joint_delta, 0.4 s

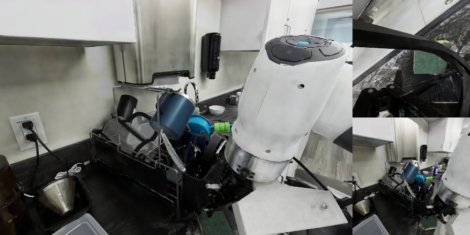R joints 8 -1 37 -153 -31 148 117, 319 266 249, 20 -19 -96, 73 69 1, 88. Camera 246 559 570, 55 -76 -34, -81 -58 -1

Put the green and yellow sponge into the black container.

R496542496522474500514500
